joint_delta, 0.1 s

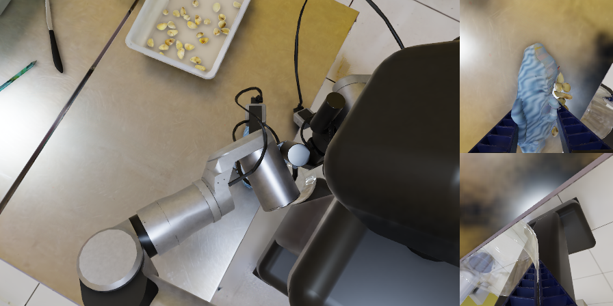R joints 18 -31 31 -143 -23 94 -21, 91 -124 -63, 3 23 -97, -50 -84 -21, 5. L joints -86 30 -89 -123 54 71 27, 228 -59 15, 18 -27 -95, -84 -54 0, 45. Camera 184 110 850, 11 -16 -98, -84 -54 0

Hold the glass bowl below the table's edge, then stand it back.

R457498533513500516507495 L499491493482491507495497
